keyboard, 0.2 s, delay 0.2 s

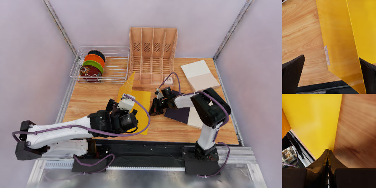R 42 841 346, -77 64 3, 64 77 -2, 0. L -118 651 277, 5 59 80, 90 33 -30, 83. Camera 855, -1 86 51, 100 1 0

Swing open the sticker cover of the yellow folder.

L> a22 r5 w8 k3 q3 l2
